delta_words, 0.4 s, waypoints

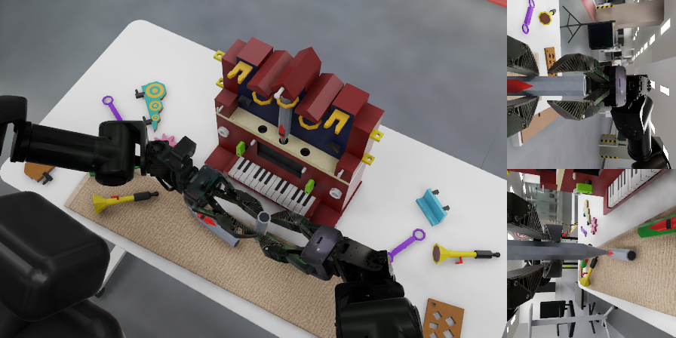R 22 1004 435, -74 41 53, -57 1 -82, 34. L 12 1030 444, 81 10 -57, -58 0 -82, 24. Camera 1204, 0 87 49, 100 0 0

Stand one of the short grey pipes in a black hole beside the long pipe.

R right 11 down 37 near 7 tipnear 4 cw 2 tipright 6 open 1 L left 1 up 3 away 17 ccw 8 close 11
